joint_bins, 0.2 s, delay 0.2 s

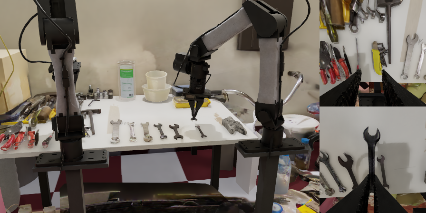R joints 42 95 60 -50 0 55, 222 -111 62, 7 6 -100, -23 -97 -7, 9. L joints 9 78 68 -68 2 9, 261 346 166, 20 0 -98, -1 -100 0, 40. Camera -845 166 456, 94 -13 -32, -14 -99 0

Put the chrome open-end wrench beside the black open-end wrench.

133 133 125 132 126 126 0 128 128 128 128 128 128 109
